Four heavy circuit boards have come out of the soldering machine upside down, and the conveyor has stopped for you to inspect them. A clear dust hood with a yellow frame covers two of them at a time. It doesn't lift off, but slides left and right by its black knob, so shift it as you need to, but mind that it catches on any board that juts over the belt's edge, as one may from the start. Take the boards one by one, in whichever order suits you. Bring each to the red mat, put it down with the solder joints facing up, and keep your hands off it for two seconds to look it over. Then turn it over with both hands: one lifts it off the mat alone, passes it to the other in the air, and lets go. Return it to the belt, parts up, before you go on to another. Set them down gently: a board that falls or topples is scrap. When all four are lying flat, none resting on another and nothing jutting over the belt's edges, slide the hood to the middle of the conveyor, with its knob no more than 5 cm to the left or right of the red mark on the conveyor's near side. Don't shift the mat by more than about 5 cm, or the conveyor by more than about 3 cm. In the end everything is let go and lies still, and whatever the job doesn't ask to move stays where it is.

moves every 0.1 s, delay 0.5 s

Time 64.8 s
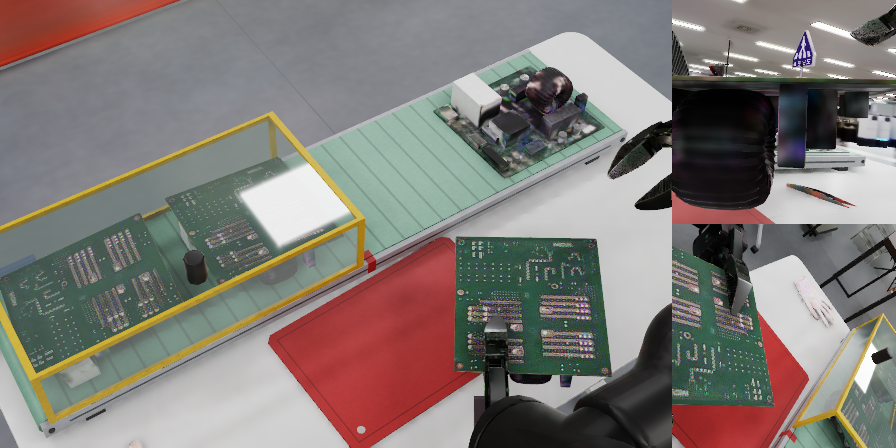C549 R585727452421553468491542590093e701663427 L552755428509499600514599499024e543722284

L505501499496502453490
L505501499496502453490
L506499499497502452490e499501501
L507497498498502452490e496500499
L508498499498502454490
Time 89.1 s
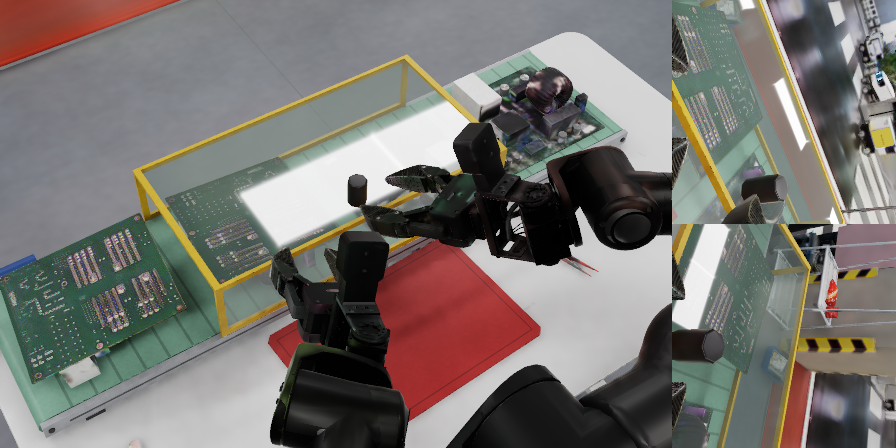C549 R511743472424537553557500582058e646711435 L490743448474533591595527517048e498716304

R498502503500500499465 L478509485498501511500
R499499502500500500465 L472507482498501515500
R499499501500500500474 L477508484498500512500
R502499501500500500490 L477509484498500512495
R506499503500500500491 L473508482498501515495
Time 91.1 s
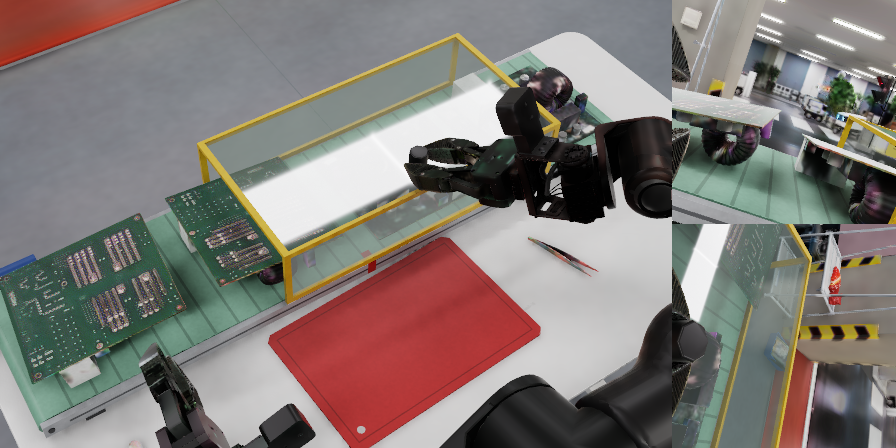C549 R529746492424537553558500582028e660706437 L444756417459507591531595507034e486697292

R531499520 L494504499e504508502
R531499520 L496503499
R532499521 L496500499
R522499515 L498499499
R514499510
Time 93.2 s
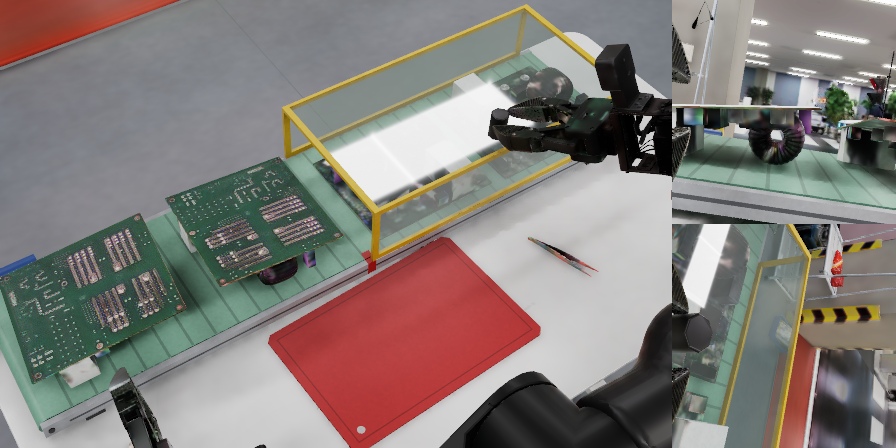C549 R562744509425538554558500581040e682694434 L435760411459502591515599505033e488700294

R506493492e508495494
R506494493
R504496496
R503496496
R503496496
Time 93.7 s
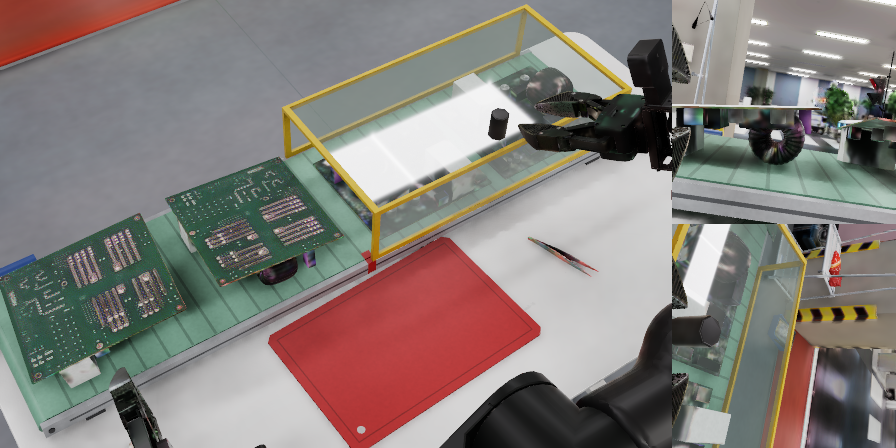C549 R569738505425537554558499581047e690686431 L435760411459502591515599505033e488700294

R504495496
R504495495
R502497496
R500499498
hold
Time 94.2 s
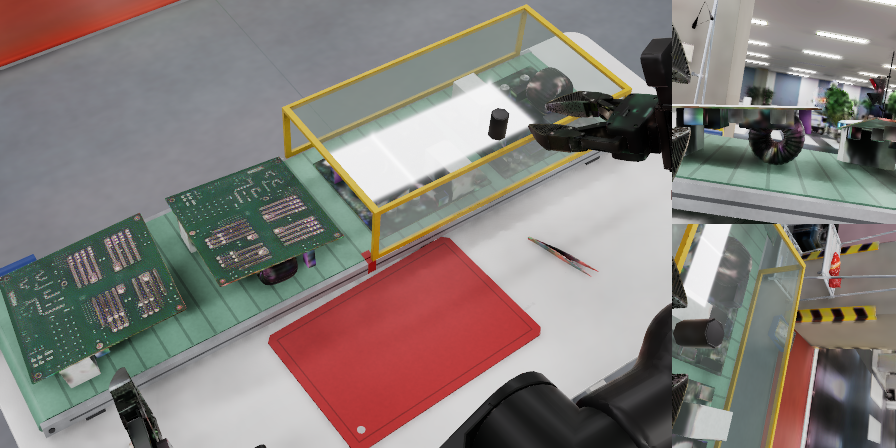C549 R572736502425538554558499581047e693683430 L435760411459502591515599505033e488700294

hold
hold
hold
hold
hold
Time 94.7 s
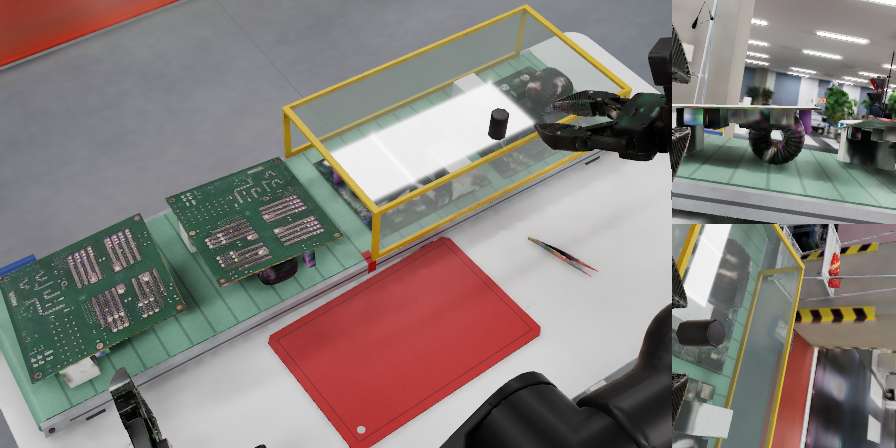C549 R573735501425537554558499581047e695681429 L435760411459502591515599505033e488701294

L498500505
L495499510
L492498521
L489499528
L486498532
L485498532
L485499532
L486499532
L492500519
L493499516
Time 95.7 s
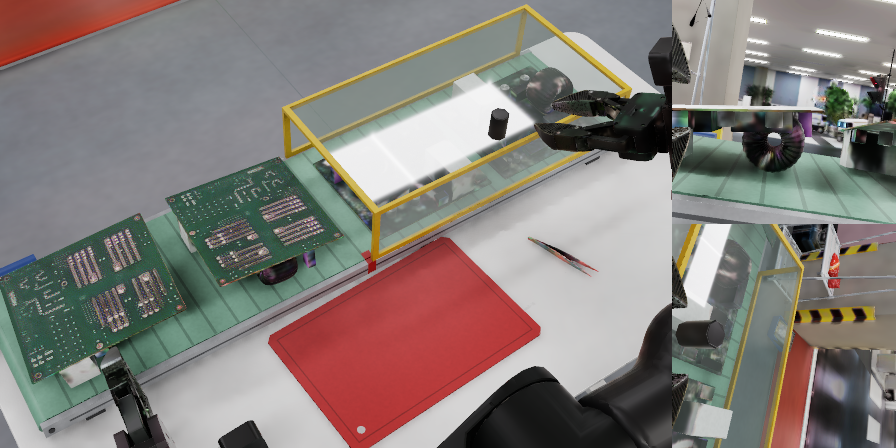C549 R573735501424537554558499582047e695681429 L430760420459502591515599504033e488705300

L493502518
L496500516
L497500509
L498502507
L500501505500500501468
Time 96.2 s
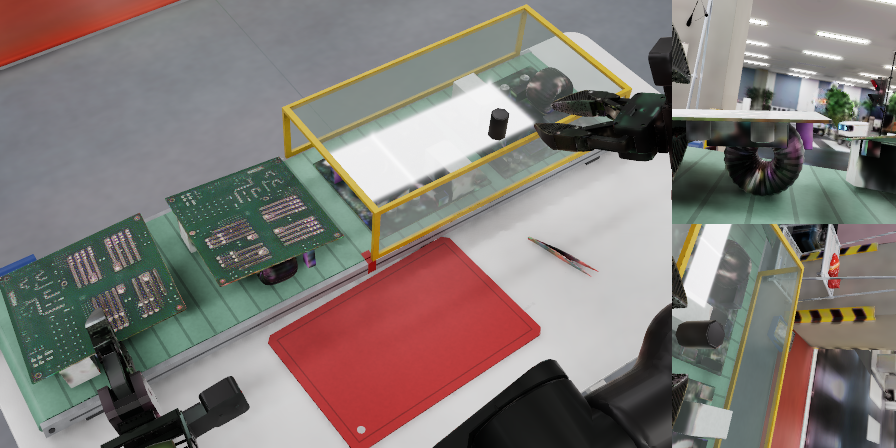C549 R573735501424537554558500582047e695681429 L424759434458502591515599505033e488710313

L502501503500500501468
L502502501500500500478
L501498501
L500497501
L500497501
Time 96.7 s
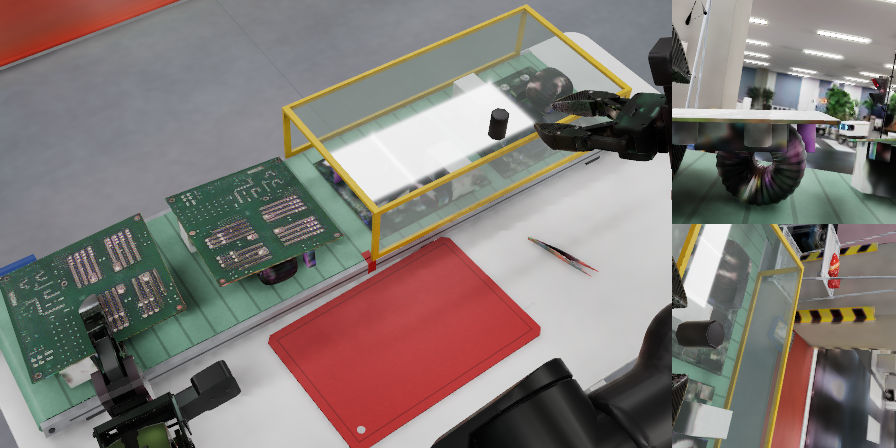C549 R573735501424537554558500582047e695681429 L421759439458502591514599505028e488711319

L500497501
L500493501
L500490501
L500487501
L499484502
L498481502
L498480503
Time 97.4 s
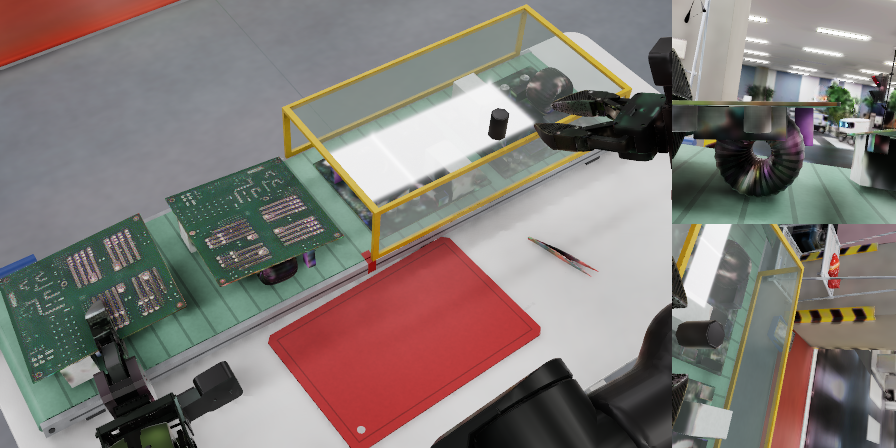C549 R573735501424537554558500582047e695681429 L422761439458503591514599504002e488711320

L498482503
L499483502
L498482501
L497483502
L498486503
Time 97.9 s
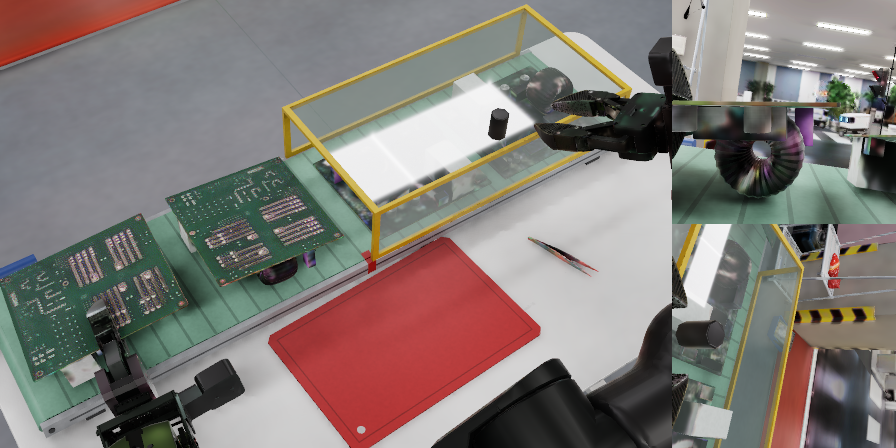C549 R573735501424537554558500582047e695681429 L423759439458504591515599502002e487710317

L498488503
L498489503
L497488503
L497488503
L498490502
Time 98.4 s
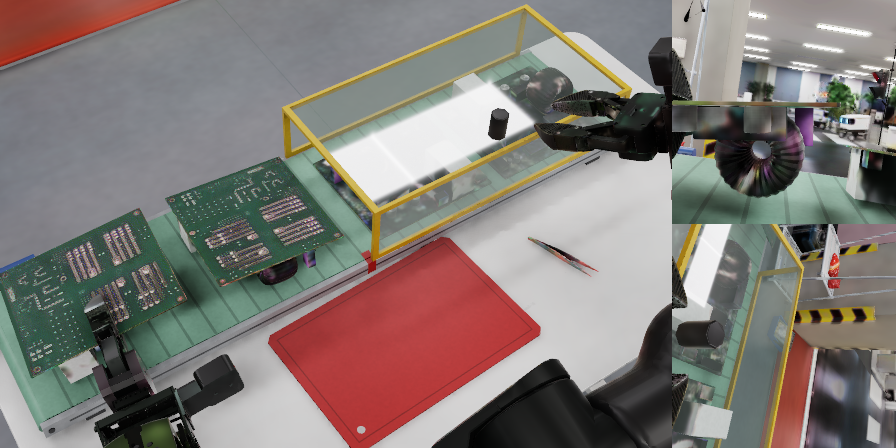C549 R573735501424537554558500582047e695681429 L423756438458504591515599502002e487709315

L499493502
L500496501
L500498501
hold
hold
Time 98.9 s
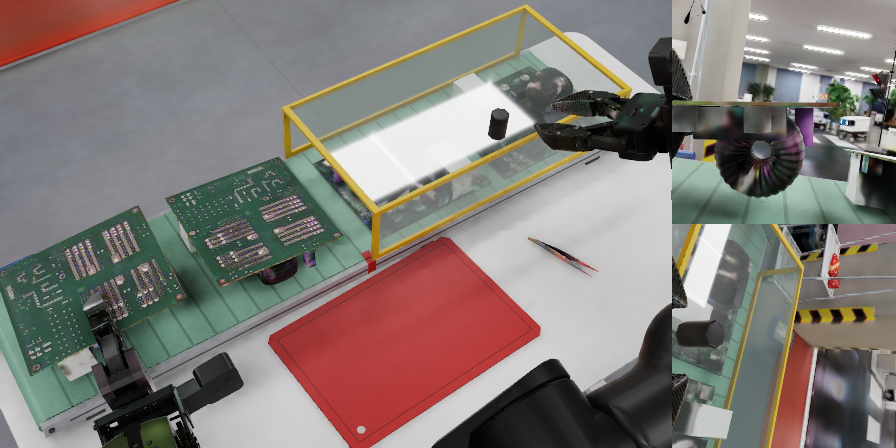C549 R573735501424537554558500582047e695681429 L422755438458503591515599503002e487709315

hold
hold
R501501496498500502500 L504500494
R501502493496501503500 L507500488
R503505488492502504500 L514503478500498500499
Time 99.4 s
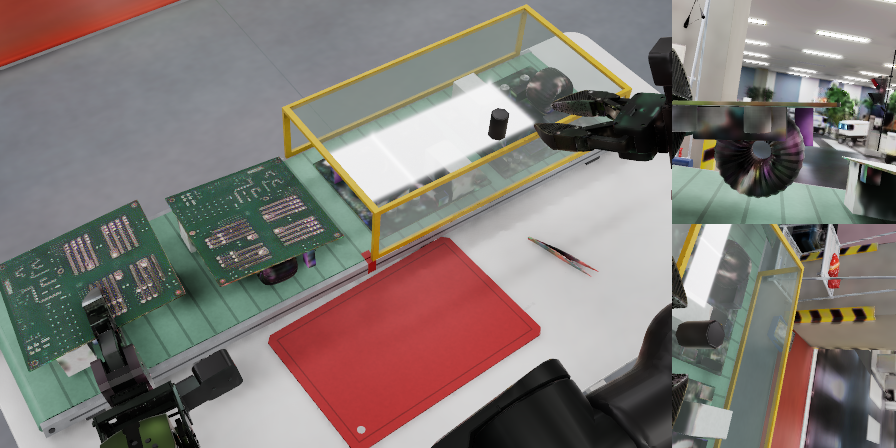C549 R573735501424537554558500582047e695681429 L422753439458502591514599504002e487709314

R503505484490502507500 L519504471499496500499
R503505487492501506500 L521505476
R503507486491501505500 L522504476499498499499
R504506484489502506500 L521502472500497500499
R504507482489502507500 L523504469500497500499
R504508481489501507500 L524506470
R504509481489501507500 L524505470498499500499
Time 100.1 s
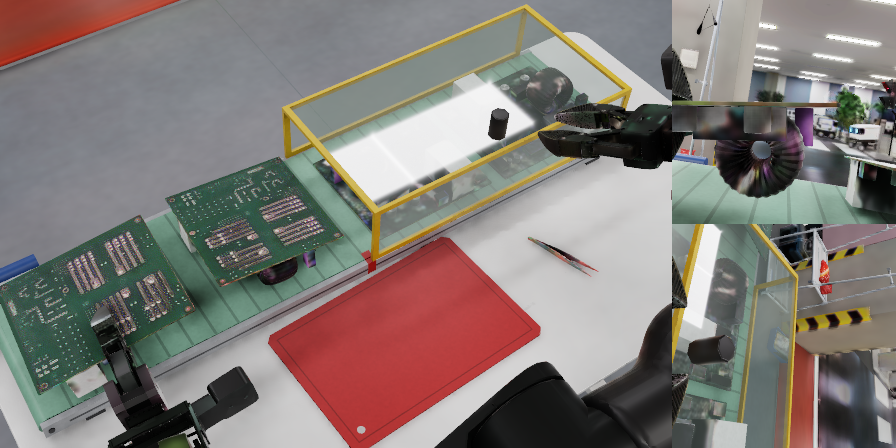C549 R574736496422537551559514579047e697679428 L427753430455502589514599505002e488706305

R504508482489502507500 L523504470498498500499
R504508482489502506500 L525504470e508489478
R504507482489502506500 L526505470e508489479
R504507482489502507500 L524505469
R504508481489501507500 L524505470
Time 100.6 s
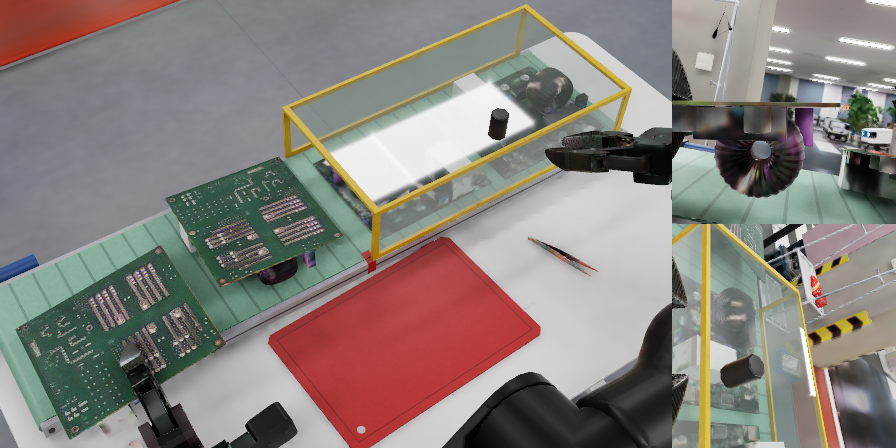C549 R575738488419536546558536573047e699677426 L437753416450501587514599507002e490701293

R504508481488502507500 L525505471
R504507482489502507500 L526506470
R504508479488502508500 L529506475499503500499
R505509478486502508500 L534507480499505500499
R504508482489501506500 L527505487499504500499
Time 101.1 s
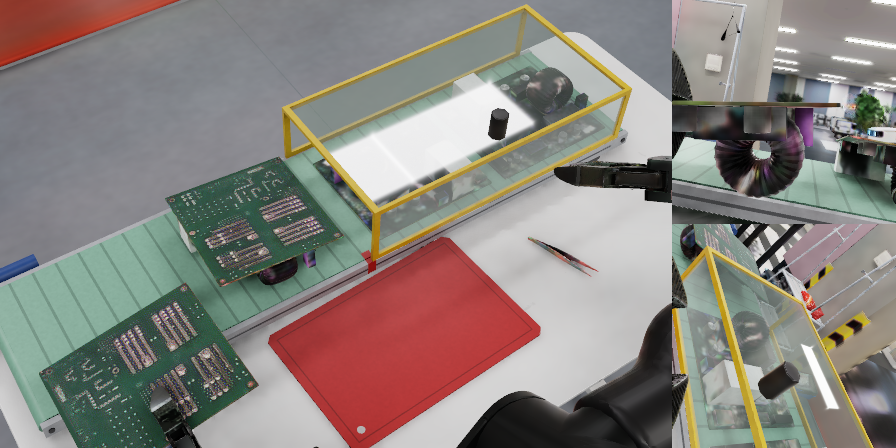C549 R577741479416533542554557562047e701675424 L448754401449501586514599507002e492695283

R504507485491501506500 L529505499499507500499
R504507483489502507500 L534505508499510500499
R504508482489502506500 L535505511499510500499
R503506482490502506500 L533506513499510500499
R503506483489502507500 L534506516499511499499
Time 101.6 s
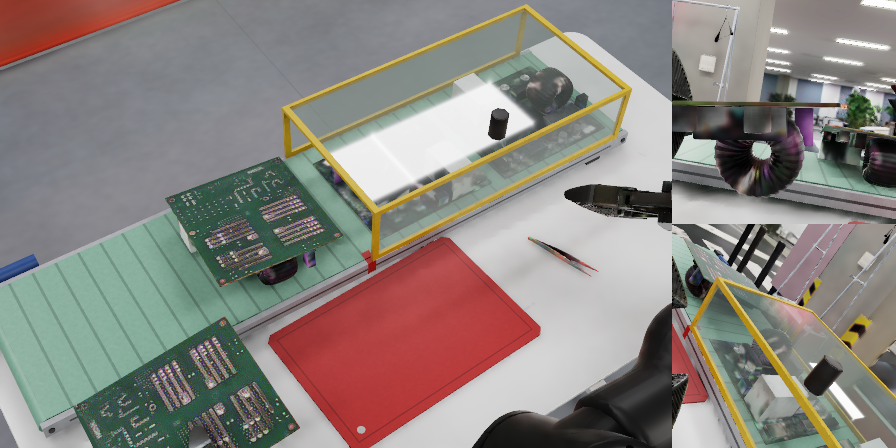C549 R579744469413530538546577545047e702675422 L461755389451501587514599506002e493689277

R503507482488502507500 L535506517499512499499
R503507481489501507500 L534507516499511500499
R503507480489501507500 L534507516499511500499e505511503
R504508482488502507500 L534507516499511500499
R503507483489502506496 L533506516499511500499
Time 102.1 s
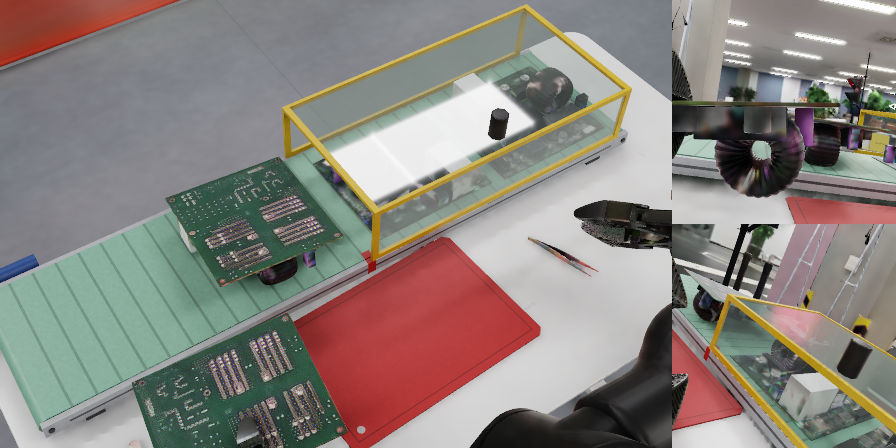C549 R581746462410525537537589528047e703675421 L476756395466501594514599504002e493690278

R503507484490501506500 L534506516499511499499
R503506484491501506500 L535506516499511499499
R503506489493501504500 L535507516499511500499
R502505492495501502500 L534507517500511500499
R502504495497501502500 L534506517500511499499
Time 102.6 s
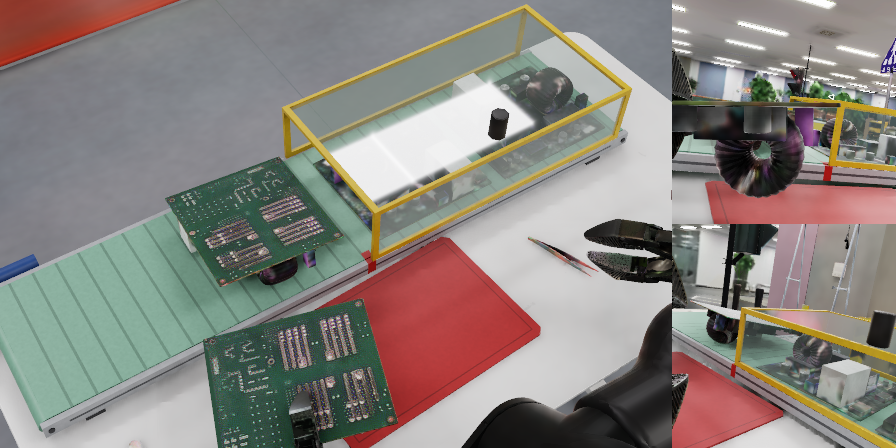C549 R583749453409520535524597508047e704677420 L492758404486501599515599501002e493694280

R501502496 L534506517499511499499
R500502499 L535506516499511500499
R500502500 L535506516499511500499
L534509517499510499499
L533511518499510499499
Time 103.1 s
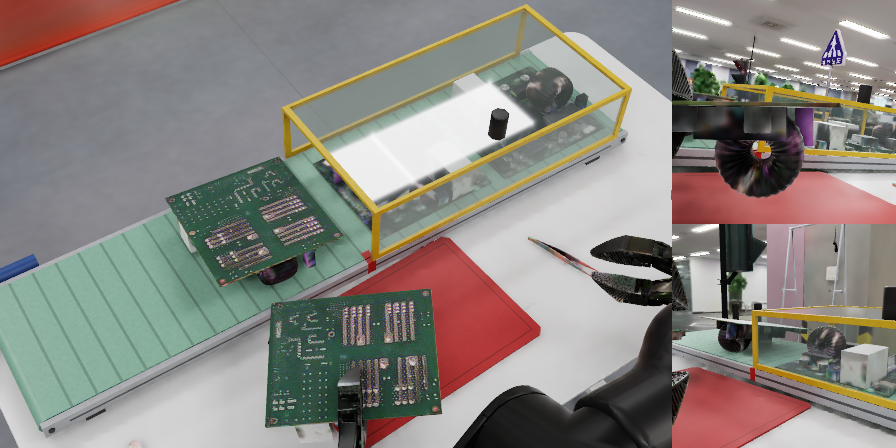C549 R584751447408517534516599496044e704678418 L509759413506501600514599498002e494700285

L523509511499506499499
L514512506499503499499
L511518505
L511519503
L509516501
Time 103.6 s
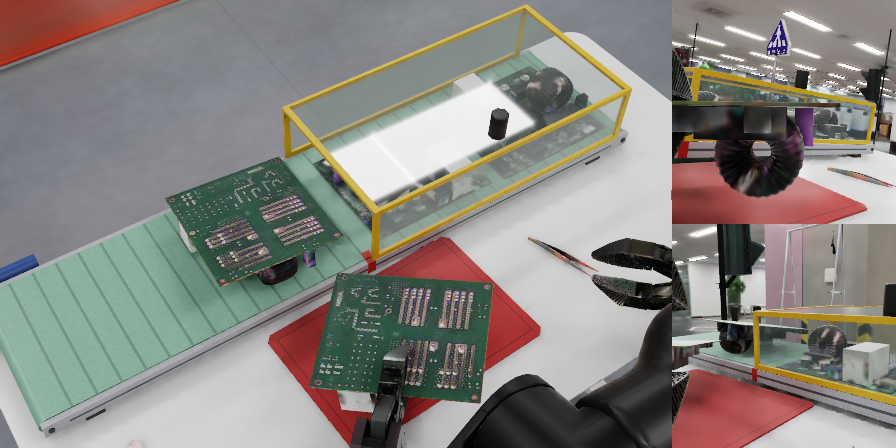C549 R584751446408516534515599495044e704679418 L525761423525502597513599495002e495707292

L506512500
L506509499
L506505498500501499529
L506504497499501499529
L506507497498501499522
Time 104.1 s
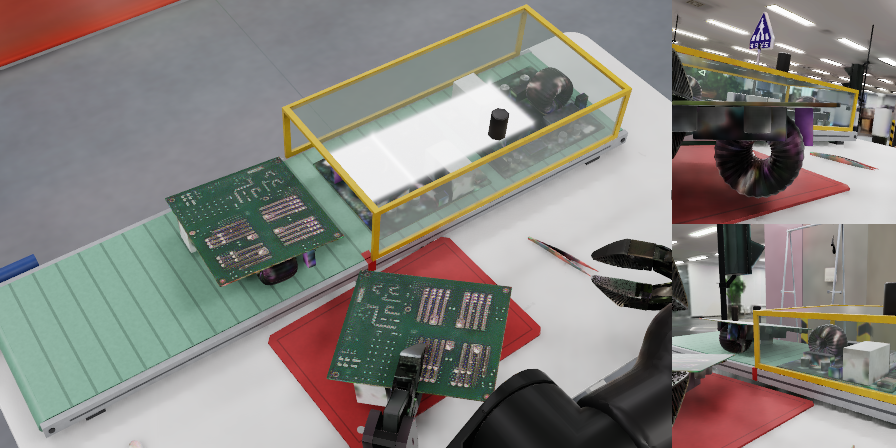C549 R584751446408516534515599495044e704679418 L529767427529502596513599494002e498713297

L507511495497501500508
L506514494496500500500
L506515493496500500500
L505511495497501500500
L502507497
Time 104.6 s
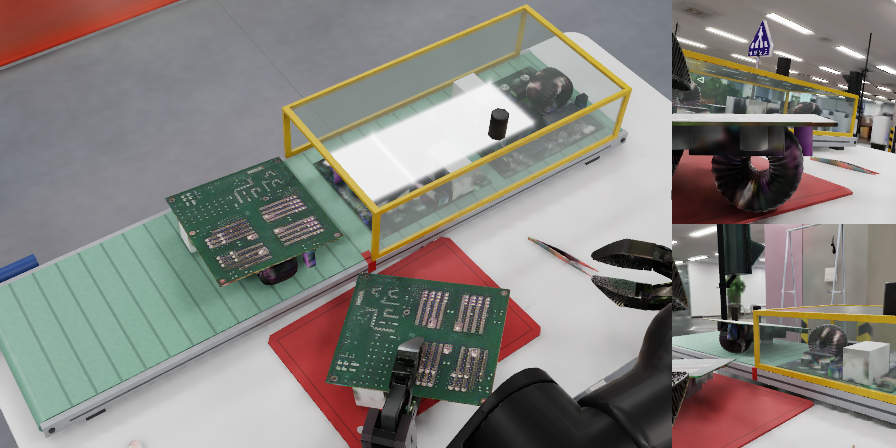C549 R584751446408516534515599495044e704679418 L529766428530499596514599497025e499714299

R497501495 L500503493e503499495
R494502490500499500500 L498502488
R488505479 L494500479
R484508472499498500500 L491498471
R488506476 L493500477
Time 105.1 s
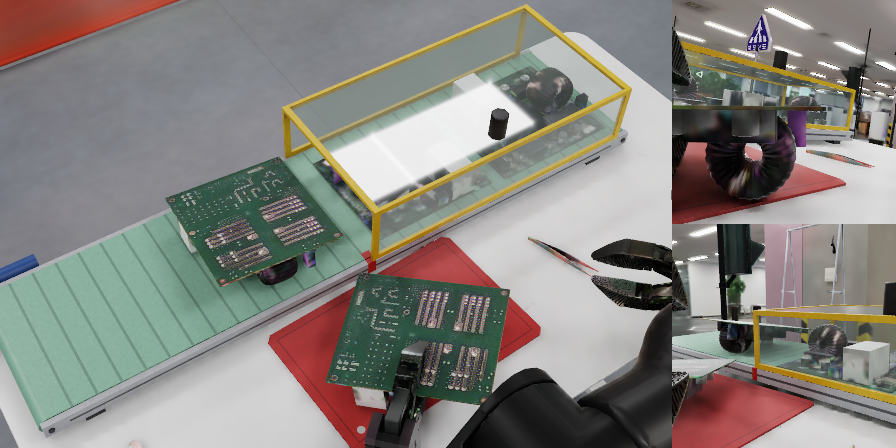C549 R584751446408516534515599495044e704680418 L530769427530501595514599495030e499714298

R489505479500498501500e499517486 L493499479499500499500
R485507473e498523482 L491495475499500498500
R484510470499499501500 L490497471
R483510470499498501500 L493493476498500496507
R482512472 L493490481496500493507
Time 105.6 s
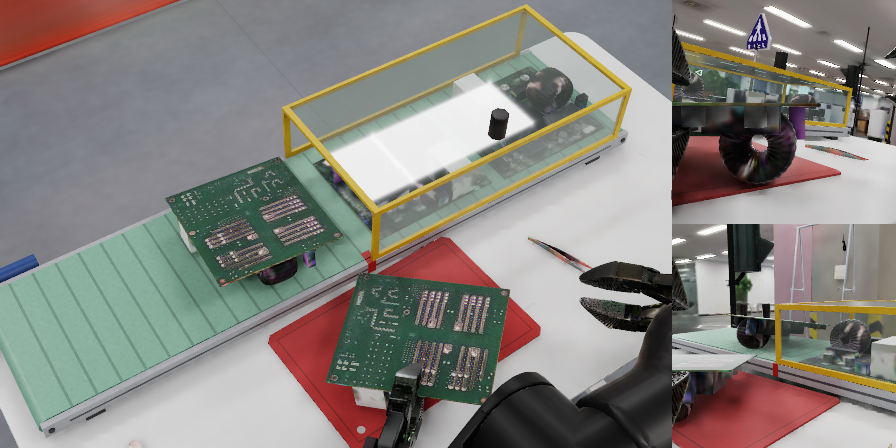C549 R579754438407517532516599495044e703686414 L528769418531502595513599494030e497710293

R483511473500498500500 L494487484496501493505
R481513475 L493482488495502489510
R481515479 L494478492493502486508
R487511486 L495484496495501492506
R492508494 L497484496496502492510
